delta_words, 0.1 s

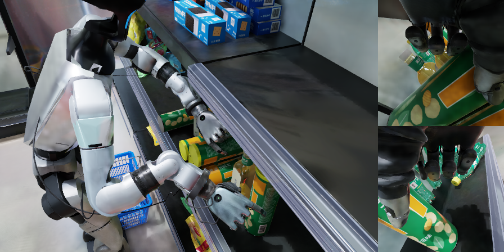R 138 570 405, 61 64 47, -61 0 79, 62, tips -12 -55 142, -11 -144 140, 8 -81 91, 21 -85 88, 33 -90 77. L 94 580 629, 59 77 25, 39 0 -92, 58, tips -44 79 113, -36 159 109, -15 99 72, 1 101 74, 16 98 65. Camera 710, 0 63 78, 100 0 0

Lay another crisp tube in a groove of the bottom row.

R right 20 down 6 away 17 tipleft 2 open 3t500499500i500500500 L right 6 down 15 away 7 tipaway 1 close 18t500500500i500500500
